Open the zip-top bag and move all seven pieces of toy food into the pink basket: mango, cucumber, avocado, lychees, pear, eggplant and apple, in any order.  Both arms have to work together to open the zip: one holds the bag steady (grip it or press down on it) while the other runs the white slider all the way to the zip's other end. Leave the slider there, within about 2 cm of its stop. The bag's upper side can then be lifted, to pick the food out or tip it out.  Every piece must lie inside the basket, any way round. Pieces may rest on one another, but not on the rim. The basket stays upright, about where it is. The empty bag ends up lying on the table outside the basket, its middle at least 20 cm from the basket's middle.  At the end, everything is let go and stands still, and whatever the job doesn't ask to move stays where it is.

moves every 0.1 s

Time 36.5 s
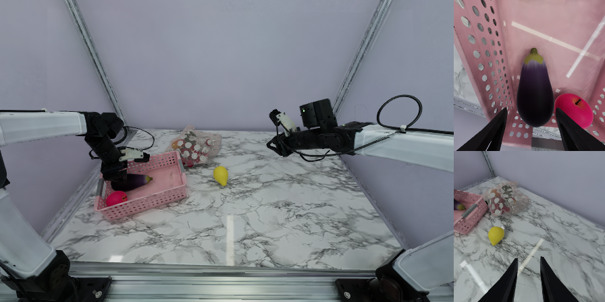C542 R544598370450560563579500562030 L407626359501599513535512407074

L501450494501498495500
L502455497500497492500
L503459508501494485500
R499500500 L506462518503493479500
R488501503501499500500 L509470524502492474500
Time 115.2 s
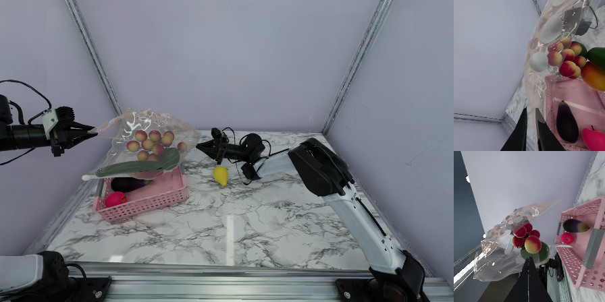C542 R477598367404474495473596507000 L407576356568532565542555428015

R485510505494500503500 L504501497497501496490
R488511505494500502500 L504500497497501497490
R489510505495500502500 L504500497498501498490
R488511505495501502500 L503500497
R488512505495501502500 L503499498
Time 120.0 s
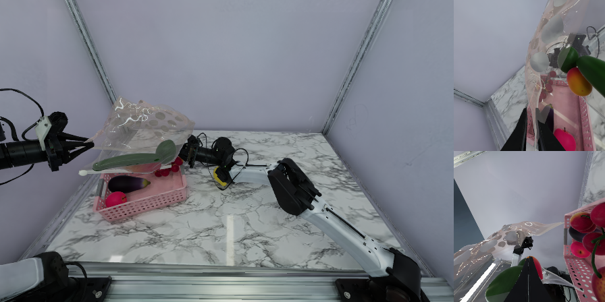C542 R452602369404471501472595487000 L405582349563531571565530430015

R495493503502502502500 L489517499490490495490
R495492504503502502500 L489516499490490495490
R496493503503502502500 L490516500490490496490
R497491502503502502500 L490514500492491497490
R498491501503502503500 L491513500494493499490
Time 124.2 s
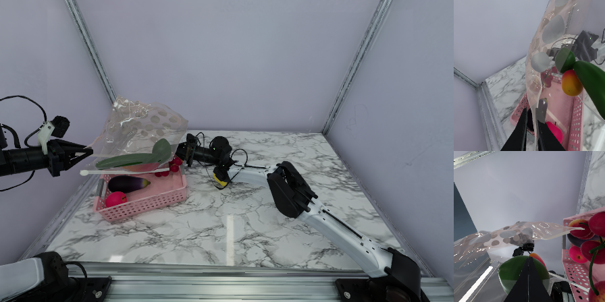C542 R450602371404473503473596489000 L401589349555539574577511437015

R505477510501505499500 L496494502494495496490
R505476510501505500500 L496493502493494496490
R505474509501505500500 L496491502492494495490
R505476507501505500500 L496492501491494495490
R505478506501505500500 L496494501490494495490
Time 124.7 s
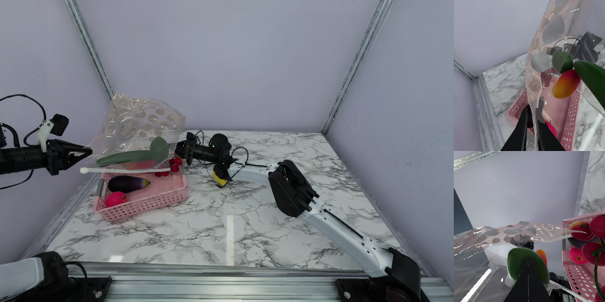C542 R450601372403475505475596489000 L400589349553542573580502441015

R505479506501505500500 L497494500491494495490
R505481506501505500500 L498495500491494496490
R504483505501504501500 L498495500493496497490
R502488503501503501500 L498495500495497498490
R501494501 L498495501497498499490
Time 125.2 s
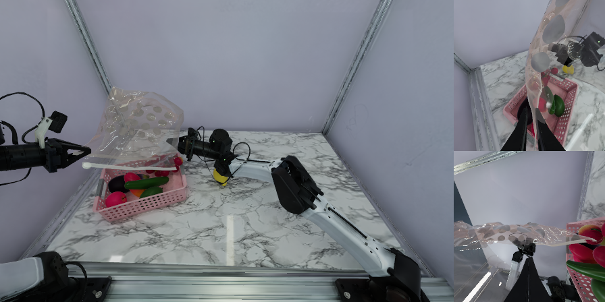C542 R450596374403475509475596491000 L400588348553545572583493444015

L498497500
L498497501
L498496501
L498496501
L498496502
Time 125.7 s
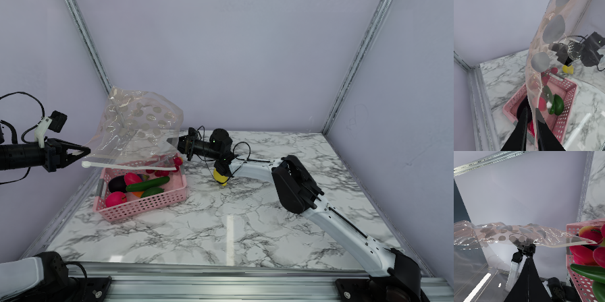C542 R451596374404475510474596491000 L400588348552546572583491445015

L499497501
L499499501
hold
hold
R506498499 L500497501
R512497498 L501494502
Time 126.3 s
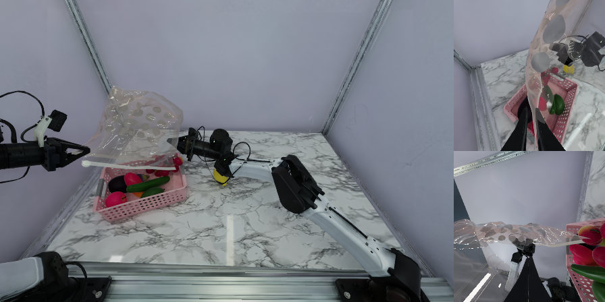C542 R451597374403476510475596491000 L400588348551547572584492446015

R525494497 L501486503
R535489496 L503479503
R545487496503499500500 L505477505503502500490
R549489496505499499500 L508478506505504500490
R538496497504499499500 L508485504504504499490
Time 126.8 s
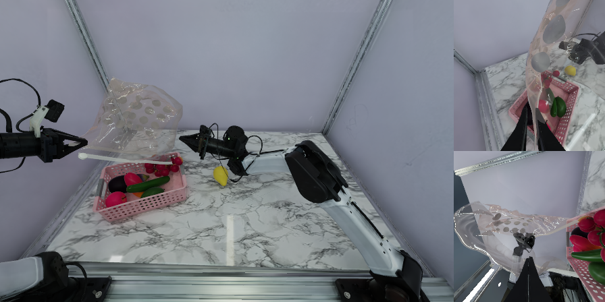C542 R465591371403476510475597493000 L400581351550547573584496445015

R531505491508498494500 L510486509508507500490
R526514486511498490500 L512484514514509502490
R526524480512498484500 L515481520520513505490
R526522480515499483500 L517478524524515506490
R527522481517499481500 L519479525526517507490
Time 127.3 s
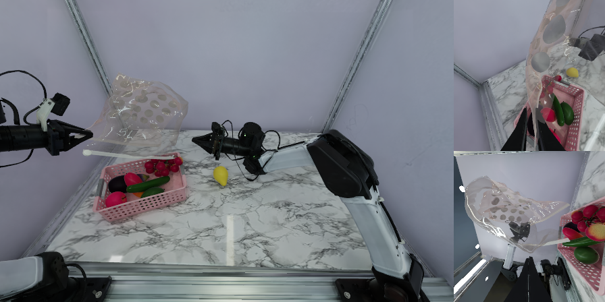C542 R477589364401484506484598508000 L403577357553541574579508439015

R527526482517500479500 L520480526527518508490
R526534482516500477500 L521481525527518509490
R525539483515500477500 L520482524527518509490
R525542483514500476500 L520482524527518510490
R526544483514500475500 L520481525528518510490
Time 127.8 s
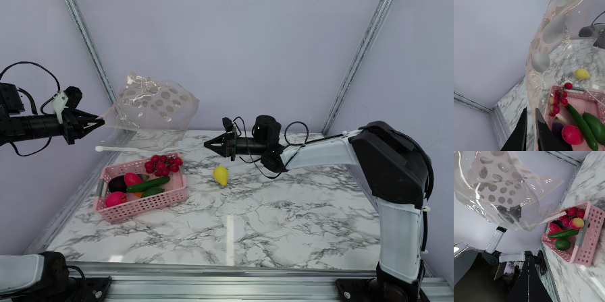C542 R487588356400501506503594533000 L408573368561528574566533433015

R523543485513500475514 L521479525529518511490
R519541487513500475507 L522475525530518512490
R511540493512500476506 L522472526531517513490
R506542497510501476500 L523471526532517514490
R501543499509501475508 L523476525532516514490
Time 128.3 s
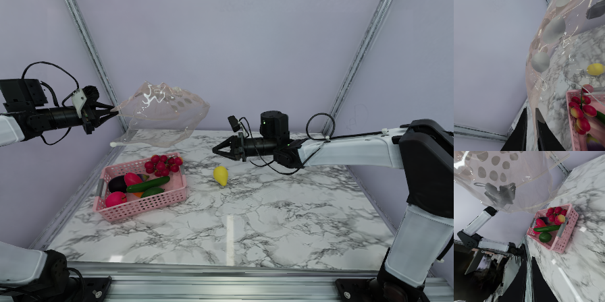C542 R494591351402520509522582552008 L415570380570518570550558435015

R499539502510502476507 L523482524531515514490
R495528501512501477510 L523486525531514514490
R494520500514500478506 L524486526531513515490
R495517500514500479510 L524486526532513515490
R496518501513501479506 L525486526532513515490
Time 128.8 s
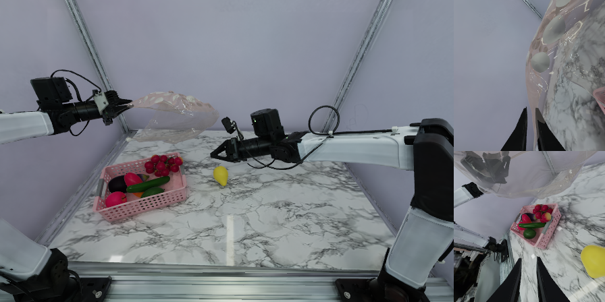C542 R493595351408537516538567564020 L422570391576511565533578447015

R497520501512501479510 L524489526532512516490
R497521501513501479507 L524493527531512516490
R497520501513501478511 L524500528530511516490
R497520501513501478507 L524507529529510516490
R498518502509501482500 L517505518522508512490
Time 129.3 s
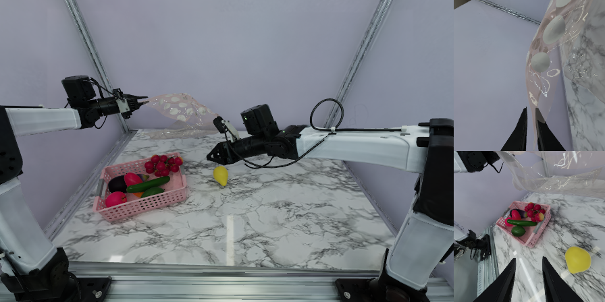C542 R491596351417550525549545575036 L430572404581506559514595471015

R499519502508501484506 L516508518521507511490
R500522502507501484505 L516508520522507511490
R499521502506501485500 L516506521522506511490
R497518501508501484506 L516516523521506511490
R496517502509501483506 L518522521519506511490
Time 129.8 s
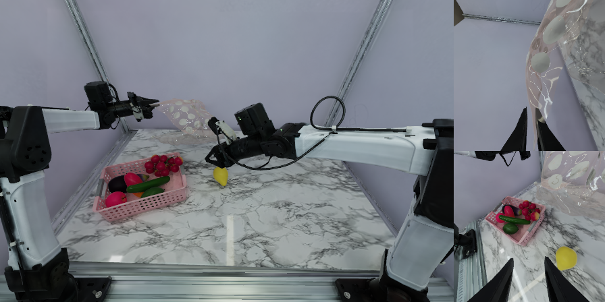C542 R491596350424556533554526580045 L436581415584506554500599490015

R497519502507501484505 L514515517517505509490
R496521503508501483507 L511520514515504507490
R496525504508501482506 L508525511513503506490
R496526504506501484500 L506516508511503504490
R491530506504501485500 L505520507509502504490
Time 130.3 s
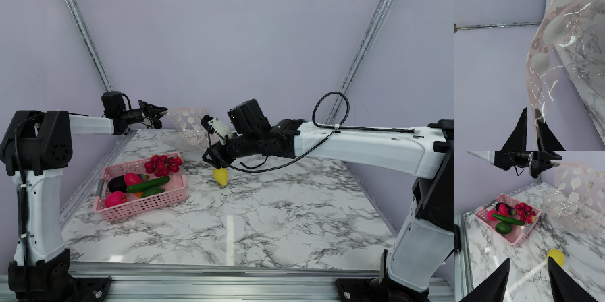C542 R490593350430558542556508582052 L440593421585507552492600499015

R488537509502501485500 L506521506509503503490
R480542515500502486500 L506518506509502503514
R474547517498501488500 L506519506508502502500
R472549518496501489500 L504515503506502502518
R473549518495501490500 L502509500505502501507
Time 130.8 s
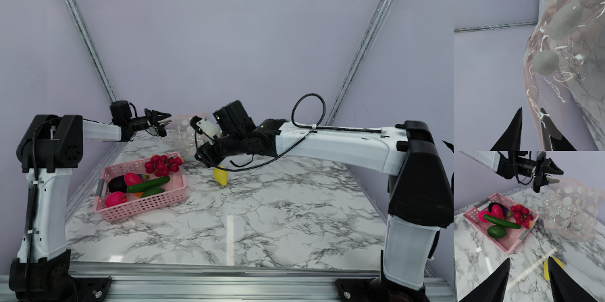C542 R484595354434559545557501582052 L441602423585508551490600502029

R472547518495501491500 L502509499504501501516
R471546517495500492500 L502514498503501501513
R470548517495500492500 L499520496500500501516
R470551516495500491500 L496526494498500501508
R472552514495500491500 L487524487494499501508
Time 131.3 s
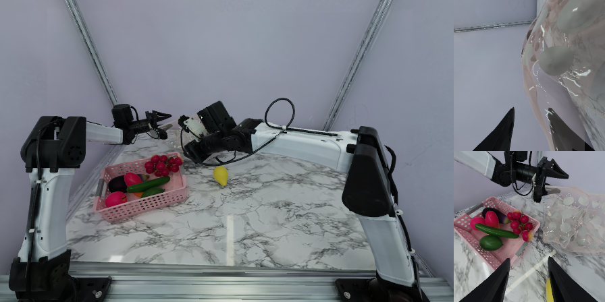C542 R473599362434559546558501582052 L441606423585508552490599502052

R475552512494500491500 L478521481491499501500
R482550508494500491500 L467514475488498502500
R487547505494500491500 L457500471487497502500
R494545501494500491500 L458476470486497501500
R497542499494500491500 L466458469486498501500
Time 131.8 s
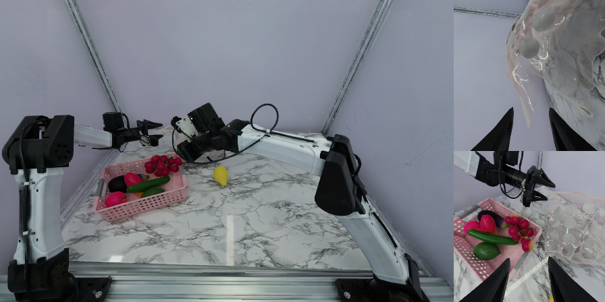C542 R466602367434559546557500582052 L430616418581519556488598483055

R498542498494500491500 L479450470483499500500
R498541498494500492500 L488456471481499499500
R498542499495500492500 L493465476483500498500
R498543499495500492500 L493470480485499498500
R498542498495500492500 L492475482486498498500
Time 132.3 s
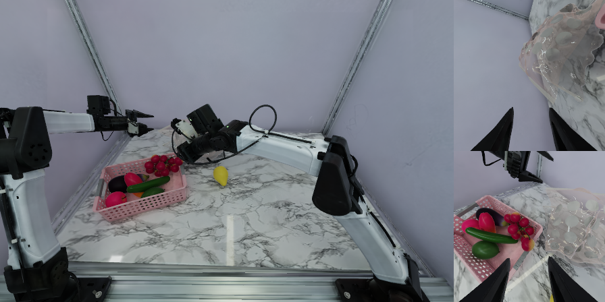C542 R466606367436562545557500582052 L424602412579531554489592463055

R499534498496500493500 L491474484488498499500
R500521499497501496500 L491471485491498499500
R500506500 L492469486494498499500
R500495502 L493471487497499499500
R499492502 L494472488497499499500
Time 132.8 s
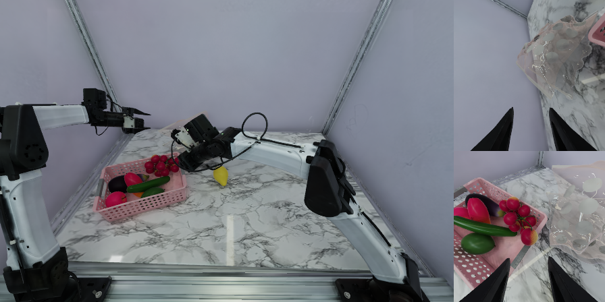C542 R466614366440568542557500582052 L423600410577537552490587452055

R499493502 L494472489498499499500
R499494502 L494471489498499499500
R499494502 L495473489
R499495501 L496474490
R499495501 L496476491
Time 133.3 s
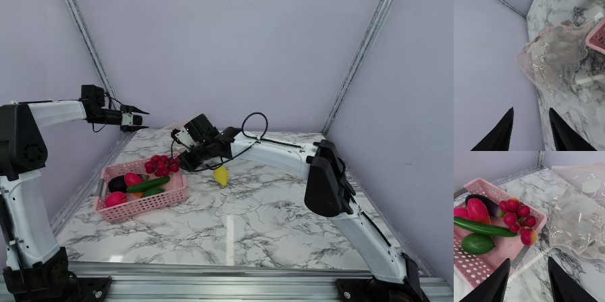C542 R466614366440567543557500582052 L422598409576541551491584447055

R499495501 L497476492503501498500
R499496501 L497475492503501498500
R500496501 L497475493504501498500
R500496501 L498476494504501499500
R501497500 L500482495503502499500
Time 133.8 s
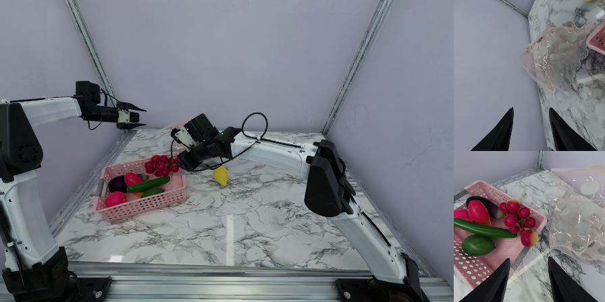C542 R465614366439567543558500582052 L420593408575540553491585448055

R501498500 L502491496501502498500
R501498500 L503501497
R501498500 L502507498
L501508499
L501508499
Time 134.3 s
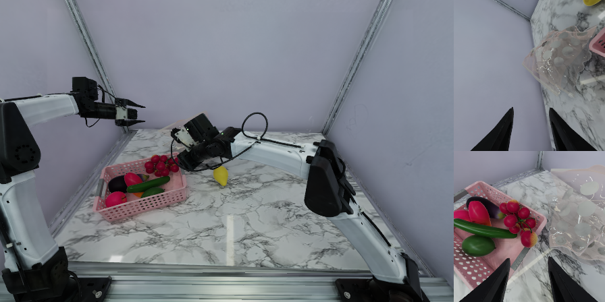C542 R465613366439566543558500582053 L421590408577538552491586450055

L500508500
L500508500
L500508500
L500508500
L500507500
L500505501
L500504501
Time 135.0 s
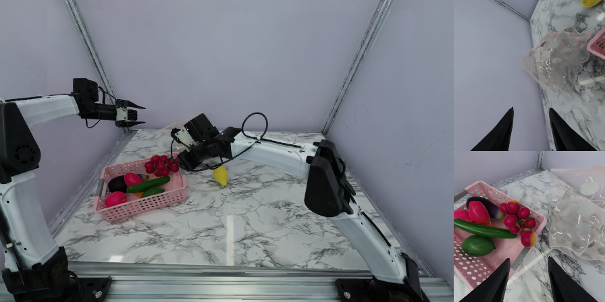C542 R465613366439566543558500582053 L421591407577538551492586449055

L500503501
L500503501
L500502502
L500502502
L500502502
L500502501
L500502501
L500502501
R500502499 L500502501
R500502499 L500501501
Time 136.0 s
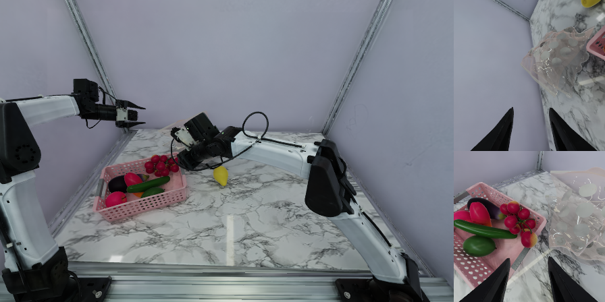C542 R465613366439566543558500582053 L421591407577538551492586449055

R501502499
R501502500
R501502500
R501502499
R498505501500498499500
R496508504500496499500
R491513509500493499500
R484518511501489500500
R485522511501490499500
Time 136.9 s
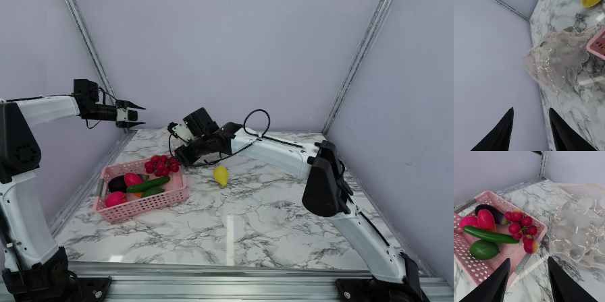C542 R463608367435563543555500583053 L421591407577538551492585449055

R488540511499491497500
R490549509498493495500
R488544509499493497500
R489538507499494497500
R491533506500495498500
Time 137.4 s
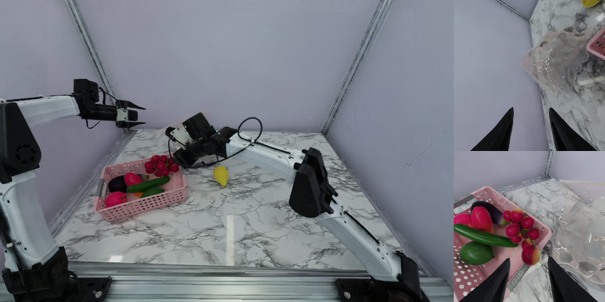C542 R459614370432562539549500587053 L421591407577538551492585449055

R492530506500496499500
R493531506500497499500
R492531507
R491533508501498500500
R490531509
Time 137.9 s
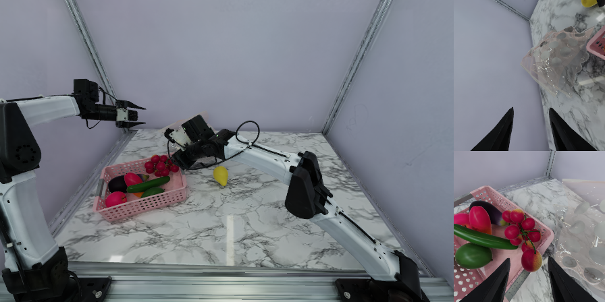C542 R457616371431562538549500587053 L421591407577538551492585449055

R492529507501498500495
R493527506501498500495
R496527505500498499492
R496526504500498499492
R497528504500498498492
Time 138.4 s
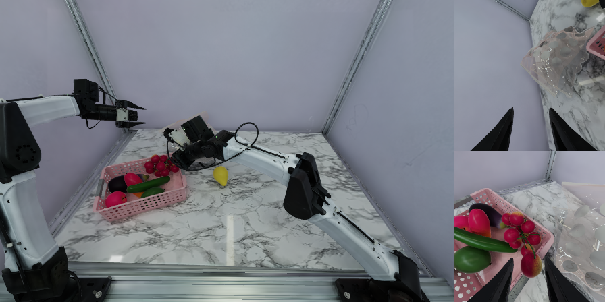C542 R456616372430559539549499587042 L421591407577538551492585449055

R498528504500498498492
R498528503499498497492
R500527502498499497492
R500518501499499498492
R500501500500499500492
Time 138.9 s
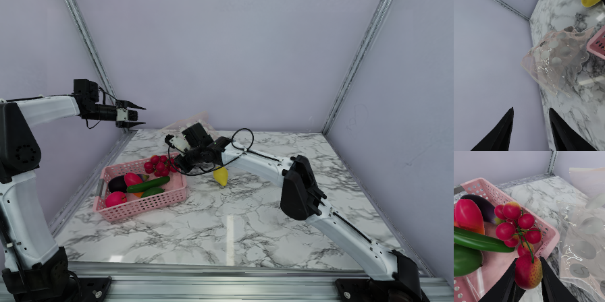C542 R455624373430561538547499588030 L421591407577538551492585449055

R501498499500500500492
R501498499499500500492
R501498499499500500492
R501498498499500499492
R501498499499500499495
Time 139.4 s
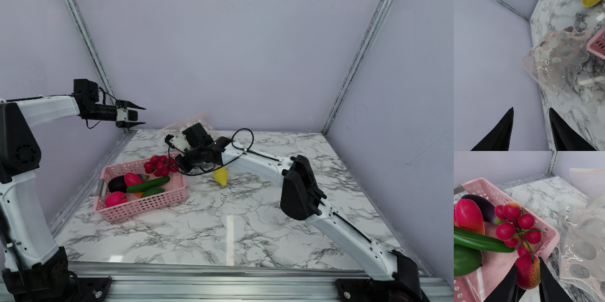C542 R455624373430561538547499588024 L421591407577538551492585449055

R501498499499500499506
R501498499
hold
hold
hold
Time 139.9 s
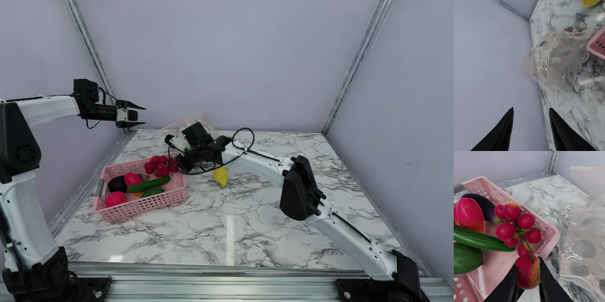C542 R456623372431562537547499588024 L421591407577538551492585449055

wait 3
R498498500501501501500
R498496499
R497494496501504501500
R495491493501506501500
R494490489501510501500
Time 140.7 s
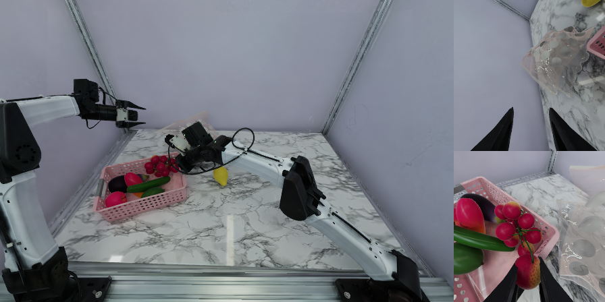C542 R456623372431562538548499588024 L421591407577538551492585449055

R493489487501513501500
R491489484501515501500
R492490481501515501500
R495489485500512501500
R496492487500511501500
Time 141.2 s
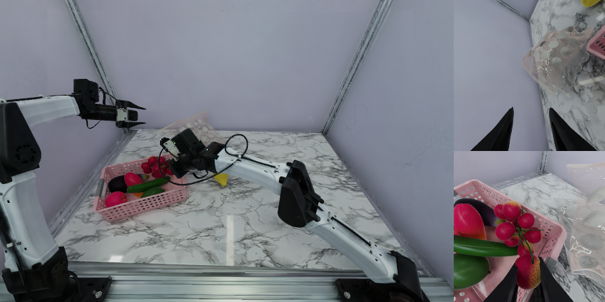C542 R452624368437562547559498581024 L421591407577538551492585449055

R498493489500510501500
R498494491500510501500
R499495492500508500500
R498496492501507500500
R498498492501507501500
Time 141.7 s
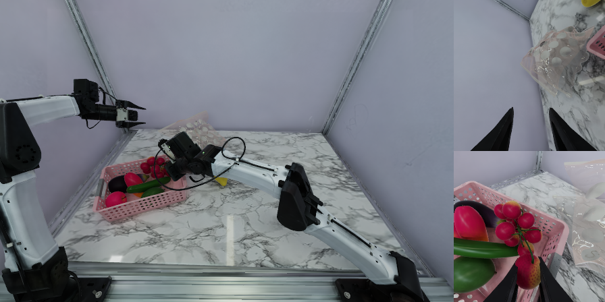C542 R452624365441562551564498577024 L421591407577538551492585449055

R497500493501507501500
R497501494501506501500
R497501495501505501500
R498501496501504501508
R499501497501504501500
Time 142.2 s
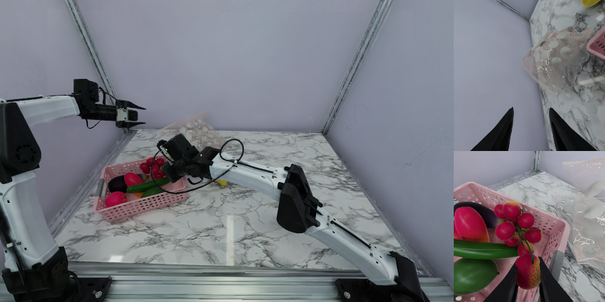C542 R451624364442562554567498574024 L421591407577538551492585449055

R499501498501504501500
R499501497501503500500
R499500498501503500500
R499500498501503500514
R499500499500502501514
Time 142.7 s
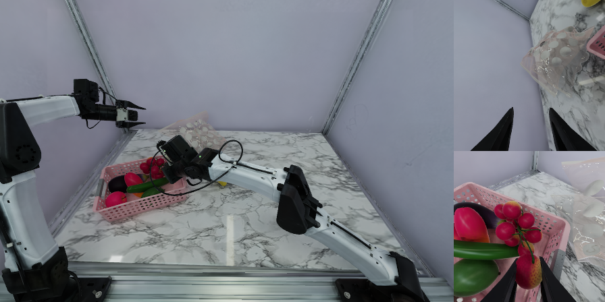C542 R451624363443561555569498573032 L421591407577538551492585449055

R499501500500501501510
hold
hold
R500498501
R500498501500500500506
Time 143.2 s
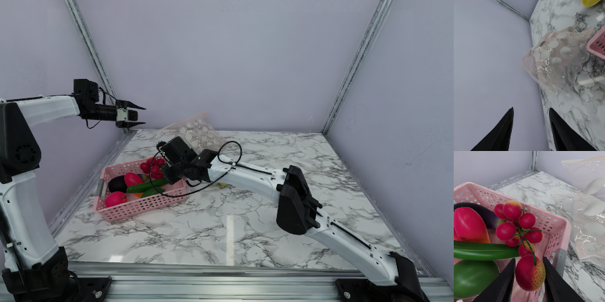C542 R451624363444561556569498572038 L421591407577538551492585449055

R500498501500500500506
R500497501
R500497501
R500498500
R501499500
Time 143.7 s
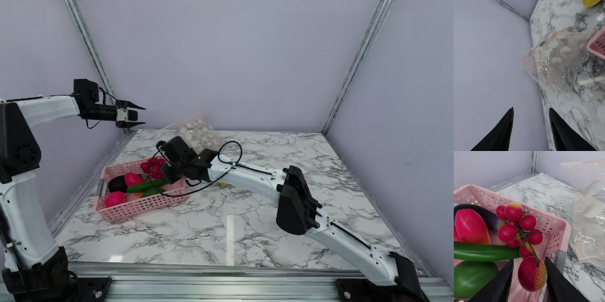C542 R450624363443560556569498572043 L421591407577538551492585449055

hold
hold
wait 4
R502497498
R504495496
R509487491
